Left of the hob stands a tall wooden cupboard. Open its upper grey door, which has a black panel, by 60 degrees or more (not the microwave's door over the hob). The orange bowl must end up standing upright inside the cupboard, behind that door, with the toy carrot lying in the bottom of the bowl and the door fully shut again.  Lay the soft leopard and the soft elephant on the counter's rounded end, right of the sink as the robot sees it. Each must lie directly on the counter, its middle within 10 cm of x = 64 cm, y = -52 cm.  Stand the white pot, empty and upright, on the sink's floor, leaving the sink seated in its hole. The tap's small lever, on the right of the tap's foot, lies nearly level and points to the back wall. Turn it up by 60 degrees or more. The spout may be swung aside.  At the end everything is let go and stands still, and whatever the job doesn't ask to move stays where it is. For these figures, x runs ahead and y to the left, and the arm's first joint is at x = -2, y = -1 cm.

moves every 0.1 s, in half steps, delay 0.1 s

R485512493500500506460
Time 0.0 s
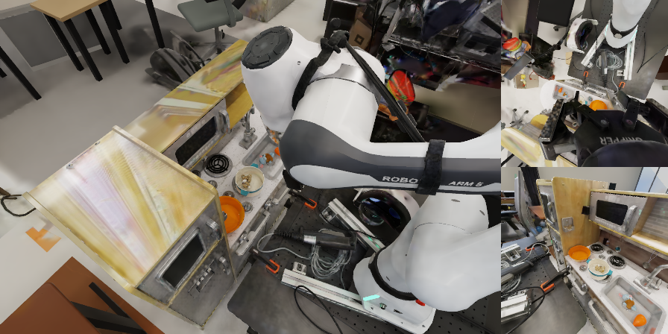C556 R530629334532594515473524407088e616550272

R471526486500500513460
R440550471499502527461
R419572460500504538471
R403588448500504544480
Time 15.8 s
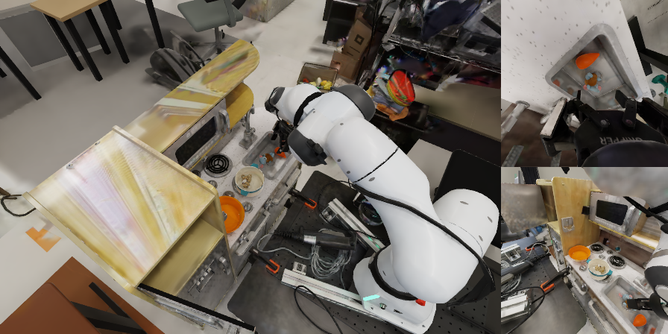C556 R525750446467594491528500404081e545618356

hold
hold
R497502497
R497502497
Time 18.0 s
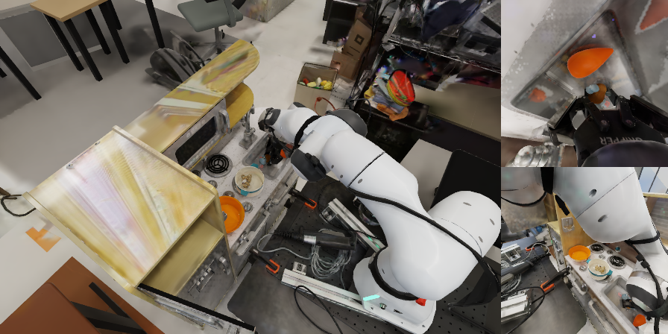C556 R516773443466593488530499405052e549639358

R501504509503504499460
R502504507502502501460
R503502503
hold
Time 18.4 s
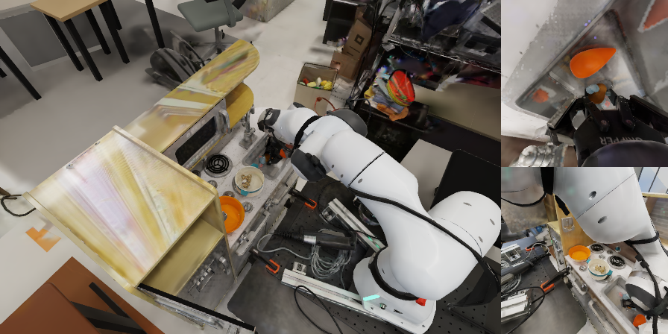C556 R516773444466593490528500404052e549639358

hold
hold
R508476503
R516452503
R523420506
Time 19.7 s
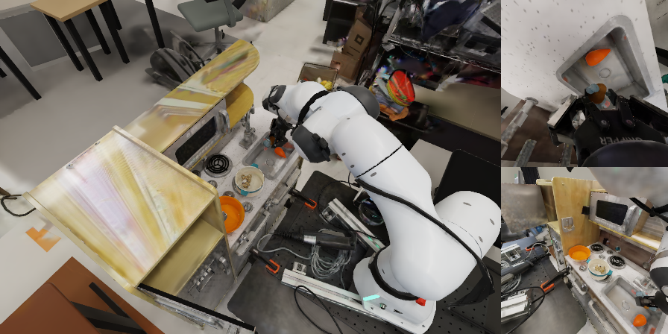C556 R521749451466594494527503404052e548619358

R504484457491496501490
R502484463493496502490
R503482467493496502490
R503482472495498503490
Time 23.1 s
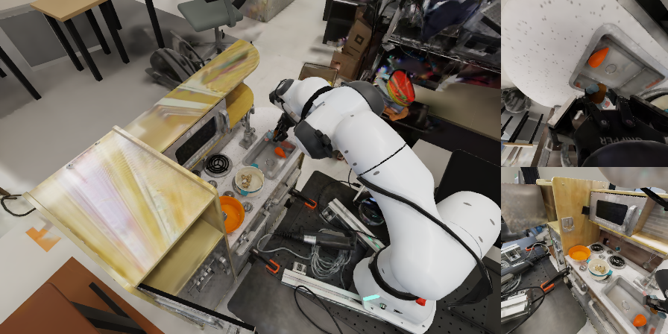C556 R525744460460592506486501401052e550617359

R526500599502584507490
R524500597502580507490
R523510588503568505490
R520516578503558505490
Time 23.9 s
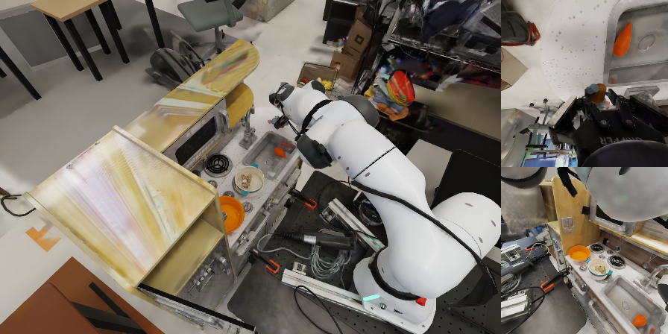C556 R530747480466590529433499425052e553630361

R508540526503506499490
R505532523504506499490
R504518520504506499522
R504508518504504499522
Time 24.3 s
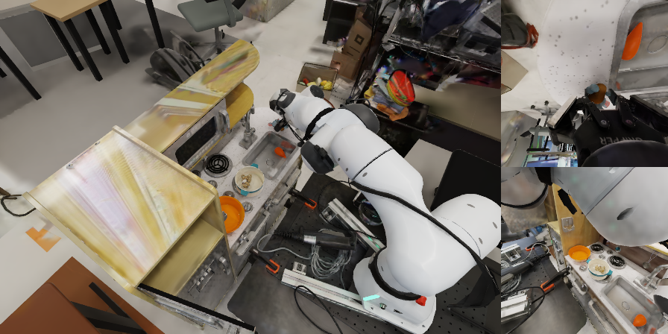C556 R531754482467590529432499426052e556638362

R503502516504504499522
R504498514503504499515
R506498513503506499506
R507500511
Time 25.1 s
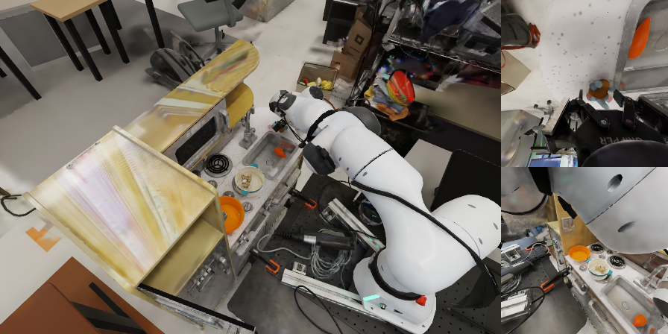C556 R532754484467589531431500428073e558640363

hold
hold
R508476490
R517454482
R520434465499502496485
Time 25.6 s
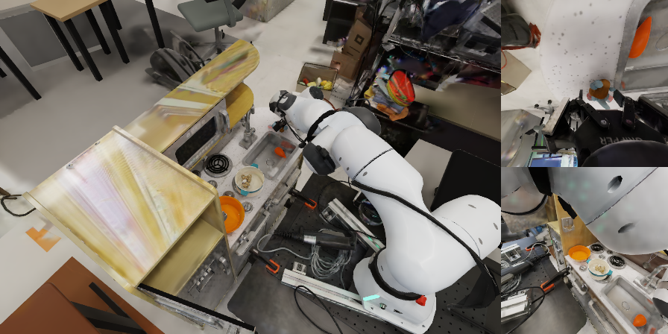C556 R532754484468589532430500428073e558639363

R521420444498506493485
R503434415499516485488
R488454391499524477500
R475480361498538463500
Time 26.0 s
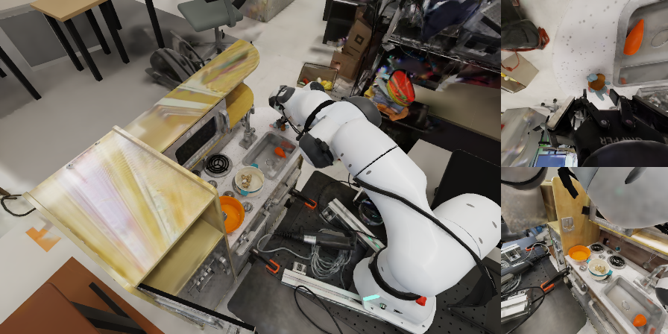C556 R533745481475590536426506433058e550629359

R474498346498548457500e349446377
R490496372498540461500e378464393
R499492384503540461500
R514490395503544461500
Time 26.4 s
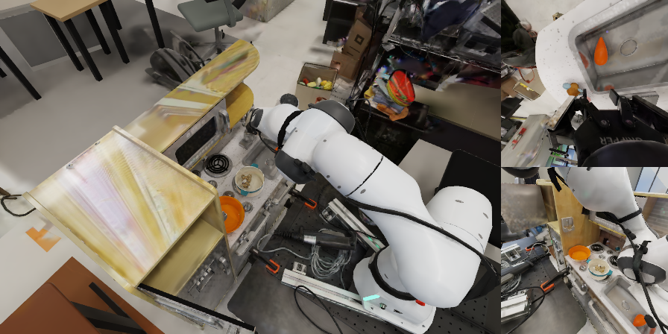C556 R524747464496592538418518446058e534625347

R524490411505544461500
R520492416504540463500
R521490437503532472500
R525486456501526477500e469516441
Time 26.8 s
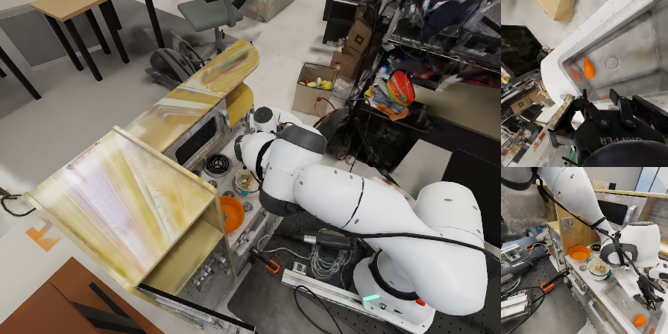C556 R521749451519590538414534462058e521630330

R533482477501518485500e486500472
R535478491497514491500
R535476497495510496500
R529474495494508498500
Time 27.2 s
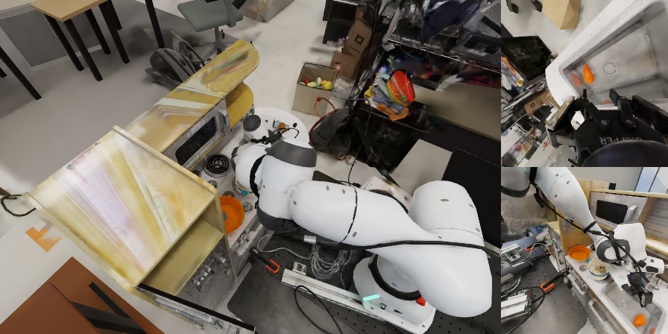C556 R521750447527588539414541469058e518633324

R525478494494508498500
R522480491494508498500
R518480491496506499500
R508484490
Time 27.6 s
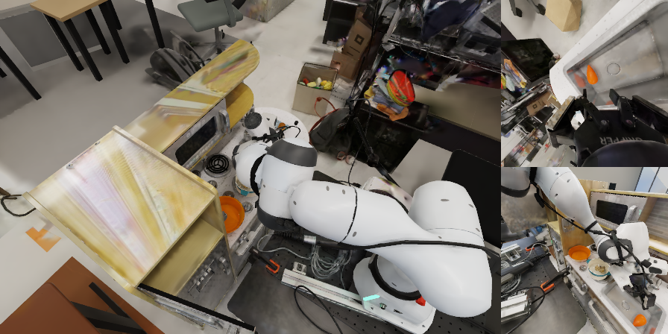C556 R524748448529588538414541470058e518633324

R502488488
R498494489
R496496492
hold
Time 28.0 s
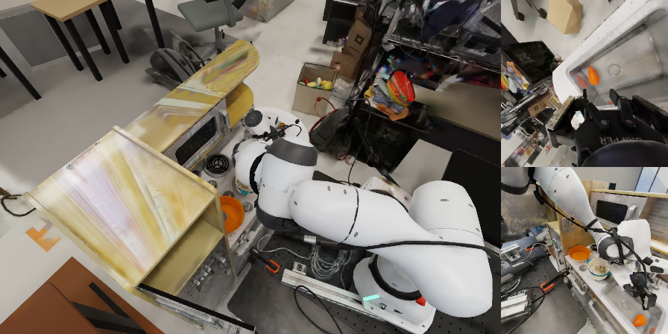C556 R525747447530588537414541471058e518631324

hold
R501502503
R501502504
R501502504
R499502504
R499502504
R499502504
R499502504
R499502504
R499502504
R499502504
R499502504
R499502504
R497502503
R497502503
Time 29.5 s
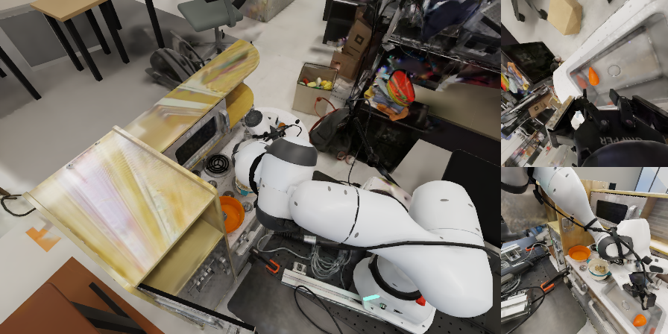C556 R525746446530588537413541471058e518631323

R497502503
R497502503
hold
hold
hold
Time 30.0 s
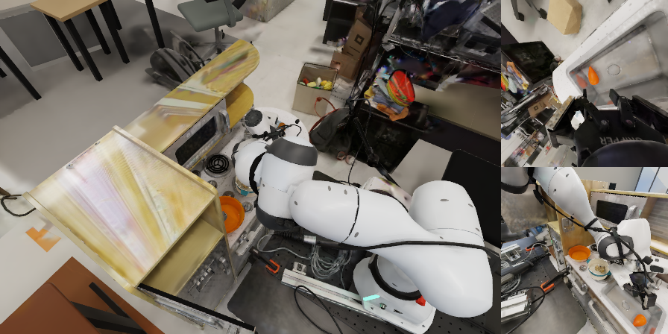C556 R525747446530588537414541471058e518631324

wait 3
R509526510
R519552519
R530580531
R536600544e545570566
R535602548e553572568
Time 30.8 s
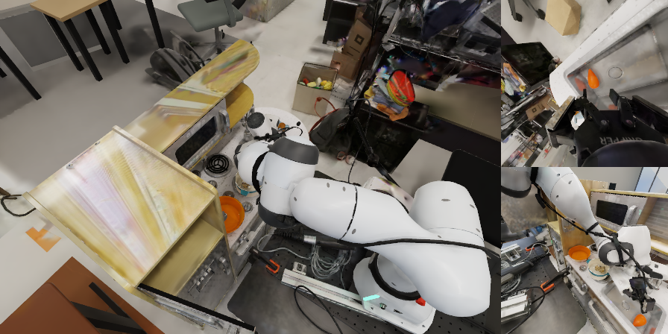C556 R527753448529589535413540470058e520635328

R530596548
R518574542
R508558532
R497536520504500499460e526530523
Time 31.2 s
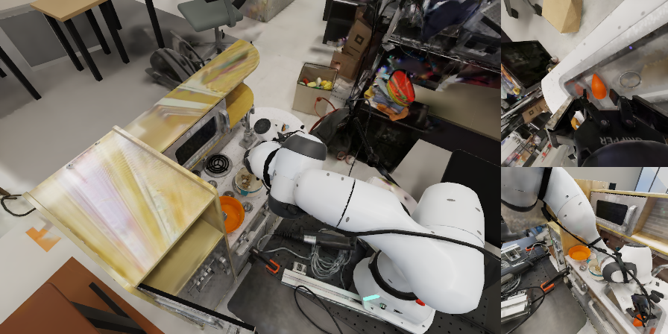C556 R533766454529589535414540470058e527643336

R492522510504500499460e516516514
R492512504502500501460
R497506503502502501460
R500504500502502501464
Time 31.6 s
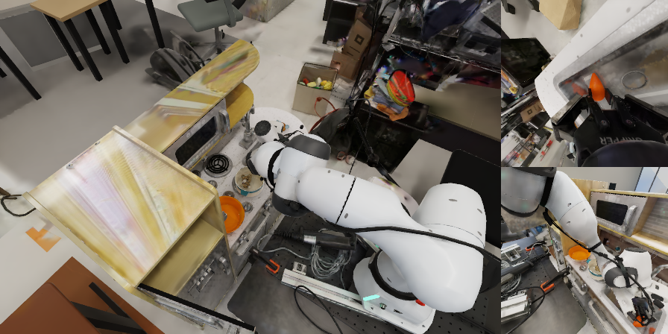C556 R533769456529589536414540469034e530646339

R501504498503504499468
R501504496503504499468
R501504496500502500468
R501504496
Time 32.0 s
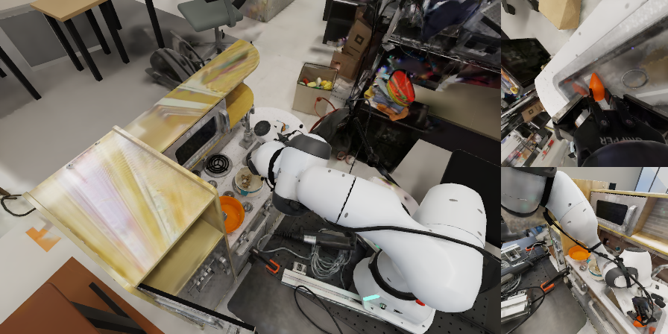C556 R532769456529588537414541470032e530646339

R501504496
R501504496
R501504496
R494480487
R486458478
R481424468
R479392463
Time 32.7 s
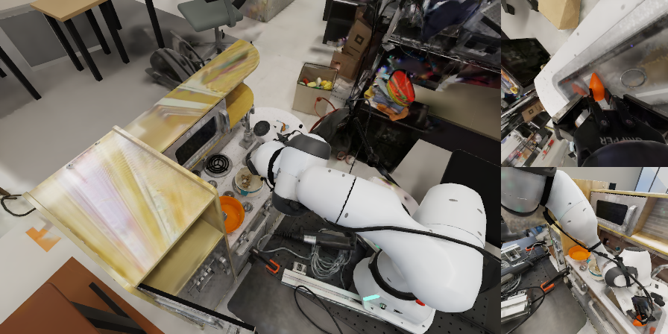C556 R531768455529588537414540470032e529644339

R483366463
R493350464e460356461
R506368468e471370467
R515392469495500496490
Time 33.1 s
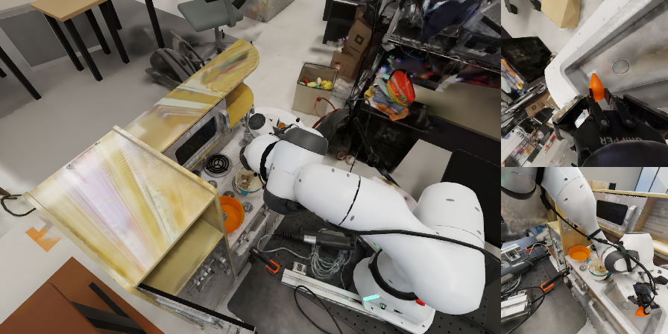C556 R526753454528588539413540471032e524633334

R520430471495500496490
R522458474495500496490
R520474477495500496490
R518480483495498496490
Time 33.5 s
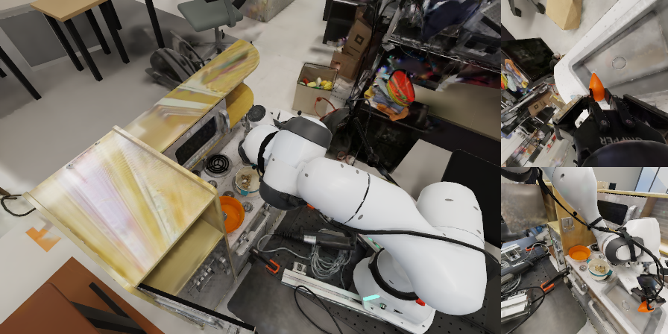C556 R526745452528588538413540472032e523624333

R515480486
R512478489
R508478490
R504482493
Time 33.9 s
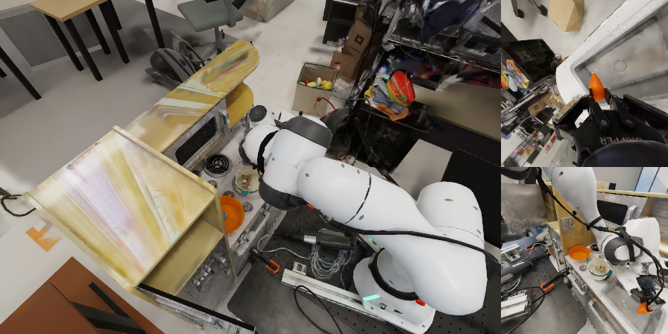C556 R528744451529588537413540471032e522623332

R502488494
R503496497
hold
R502504501
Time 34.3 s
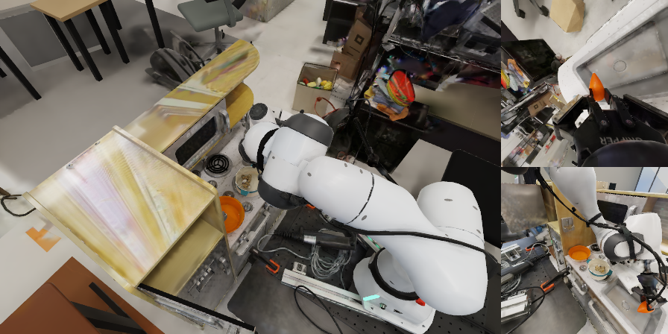C556 R528742450529588537414540470032e522620331

R499504502
R499504504
R499504504
R497504503
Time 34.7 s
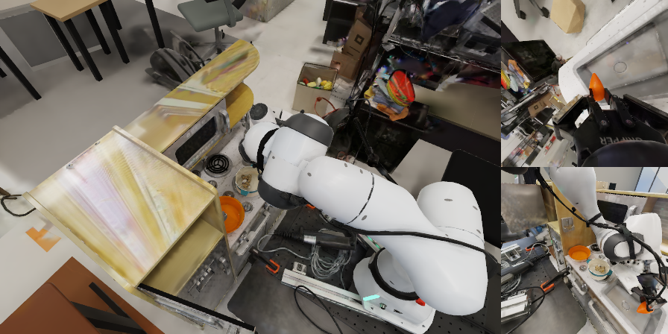C556 R529742449529589536414541470032e522620331

R496504505
R496502505
R496502505
R496502505
R499504504
R499504504
R501504503
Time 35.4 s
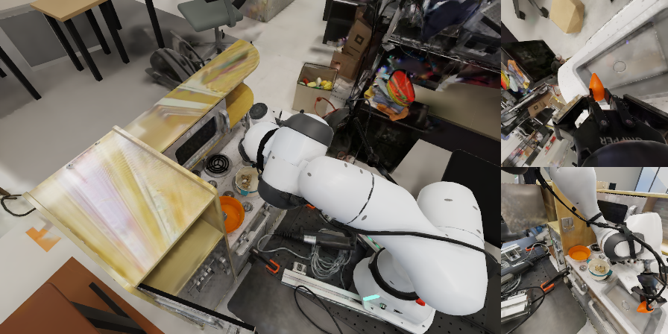C556 R528742450529589536413540470032e522620331

R501504503
hold
hold
hold
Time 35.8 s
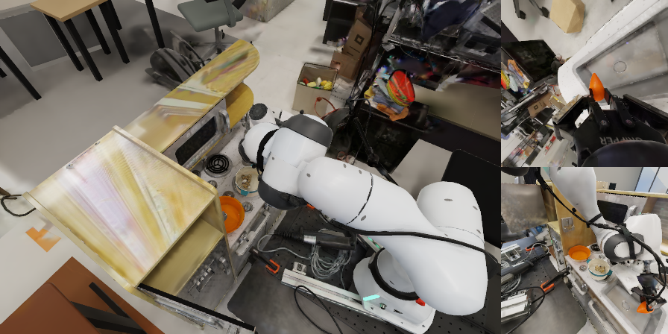C556 R528742450529589536414541470032e522621331

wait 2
R491484482494500504490
R484470465489500507490
R467440428478500516490
R454412392467500523490
R444388359456500530490
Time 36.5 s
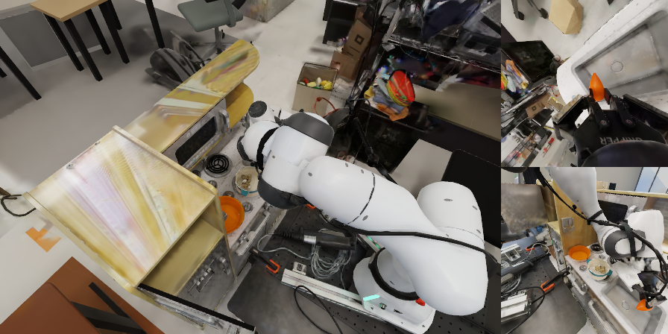C556 R526740448527590533413538468032e522617330

R439374336451500534490
R437376325450496536490
R438384321452490537490
R439414323461474535490e591330469
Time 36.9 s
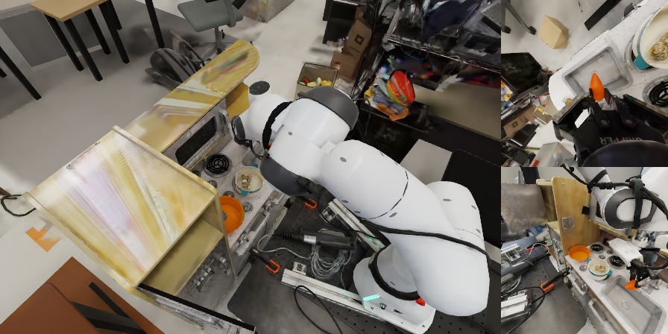C556 R516724431514598514409519462032e526596326

R441438330471460535490e593356474
R442470339482442534490
R446488353495428534490
R448500366503422535490
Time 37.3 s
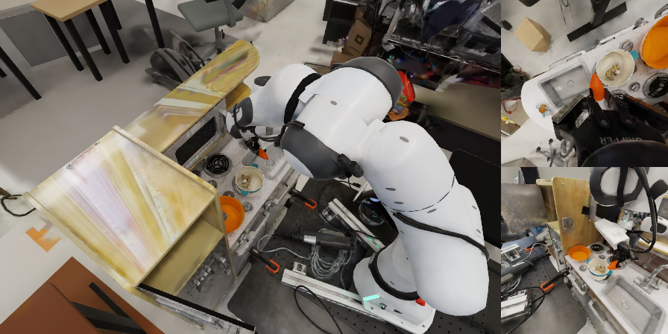C556 R505716410497600499418497442032e535578323

R450504373507420534490
R452502378510418533490
R453500383512418534470
R454498387512418534471
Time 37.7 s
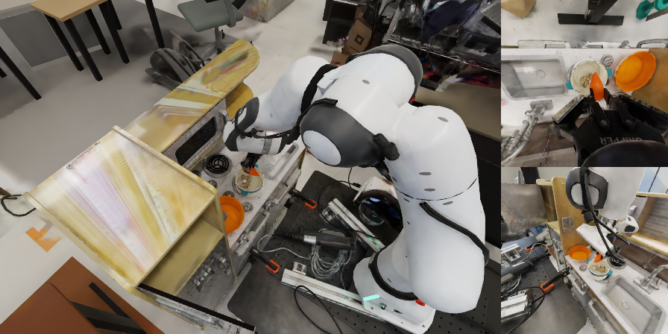C556 R494720391479598494450485414030e542572324

R455498390513418532471
R455500394515420530490
R457502395515420530490
R459516404514430526490
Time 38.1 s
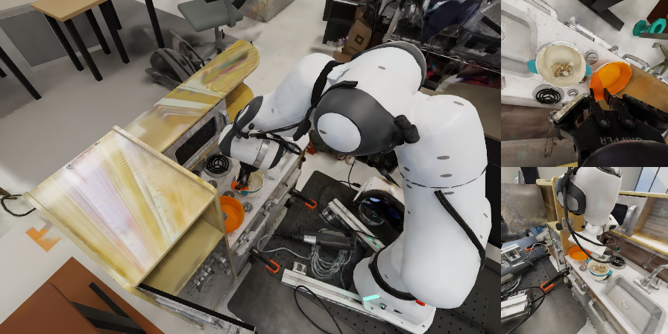C556 R484722374465593485493482402029e546571328

R462532413514438522490
R465564433510458514490e486546542
R464590450508472507490e470570551
R465604471508486503490
